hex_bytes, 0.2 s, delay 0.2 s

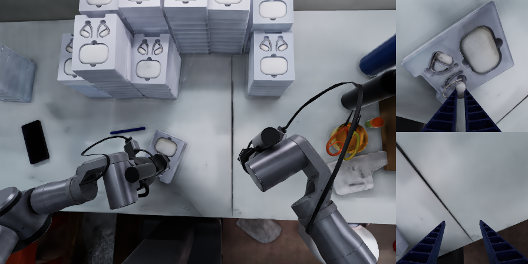R 114 747 -22, 0 100 0, 86 0 -52, 60. L -193 800 -24, 11 99 11, 79 -15 60, 13. Camera 868, -9 99 12, 100 9 0

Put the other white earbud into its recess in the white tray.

8008008008008008006C57F07FD84F8007F77FBEAF
